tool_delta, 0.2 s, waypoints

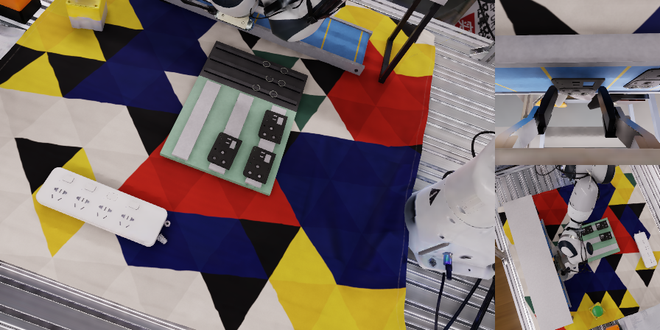R 130 689 808, 23 67 70, -95 -1 32, 49. Camera 743, 16 87 46, 98 -18 0

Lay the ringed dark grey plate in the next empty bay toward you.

R499509508499499498497
